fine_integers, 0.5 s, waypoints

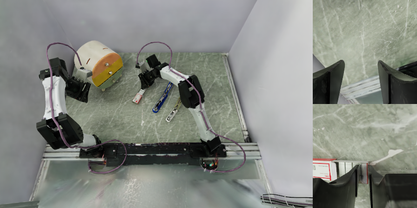R 421 70 26, 8 69 -72, 85 -43 -32, 15. L 246 377 178, 29 -15 -94, -42 -91 2, 52. Camera -185 -7 936, 46 -1 -89, -1 -100 1
42083,6971,2572,-21595,-11592,-5665,1465,24555,37728,17823,29421,-6450,4900,5177

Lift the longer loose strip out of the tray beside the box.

42009,7235,2726,-22080,-12846,-6922,2532,24545,37727,17817,29418,-6471,4875,5230
